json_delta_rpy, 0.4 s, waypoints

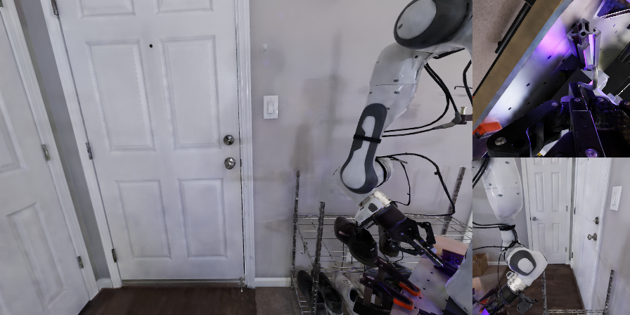R 97 -75 65, -85 5 -53, -45 -59 67, 6. Camera 55 616 499, 79 -55 -26, -58 -81 -4

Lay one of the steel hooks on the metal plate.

{"arm": {"position": {"x": -19.4, "y": 1.9, "z": -23.3}, "rotation": {"roll": 2.1, "pitch": 0.1, "yaw": 0.8}, "grip": 0.02}}
